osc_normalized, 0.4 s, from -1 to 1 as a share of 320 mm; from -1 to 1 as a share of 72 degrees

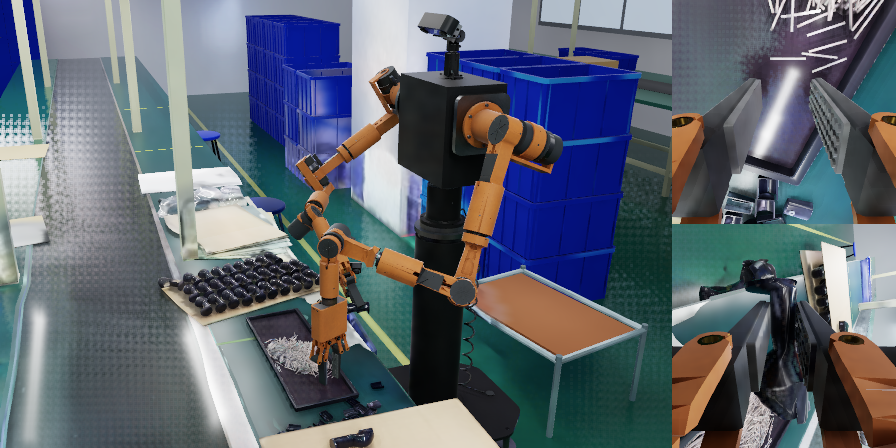R 351 214 121, -8 88 -48, 22 48 85, 16. L 482 360 26, 0 0 -100, -91 -40 0, 32. Camera 940 1679 915, -32 -88 -34, -94 34 0

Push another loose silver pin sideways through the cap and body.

[0.000, 0.000, 0.000, 0.000, 0.000, 0.000, 1.00, -0.002, -0.003, -0.023, -0.006, 0.004, -0.007, 0.06]
